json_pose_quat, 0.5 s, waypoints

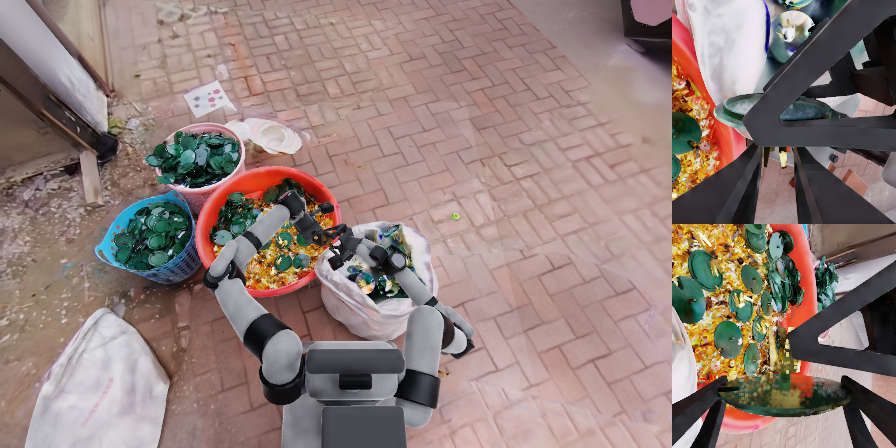R 451 36 636, 44 77 -46, 42 27 87, 76. L 440 68 648, -31 -46 -83, -75 -43 51, 21. Camera -86 42 1755, 47 -3 -88, -5 -100 1
{"right": {"position": [0.451, 0.036, 0.636], "rotation": [0.074, 0.314, 0.793, 0.517], "gripper": 0.076}, "left": {"position": [0.440, 0.068, 0.648], "rotation": [0.286, 0.844, -0.453, -0.030], "gripper": 0.021}}

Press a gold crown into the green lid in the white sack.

{"right": {"position": [0.441, 0.047, 0.640], "rotation": [0.062, 0.300, 0.793, 0.526], "gripper": 0.065}, "left": {"position": [0.429, 0.082, 0.652], "rotation": [0.292, 0.836, -0.464, -0.022], "gripper": 0.010}}
